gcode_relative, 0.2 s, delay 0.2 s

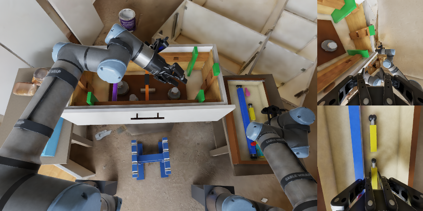R 369 -570 574, 0 0 -100, 3 -100 0, 25. L 489 -86 886, -21 -79 -58, -18 -55 82, 52. Camera 148 6 1476, 37 -1 -93, 4 -100 2

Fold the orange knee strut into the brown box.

T1 G91 G1 X-0.4 Y0.0 Z10.2 A0.0 B0.0 C0.0 S33.5
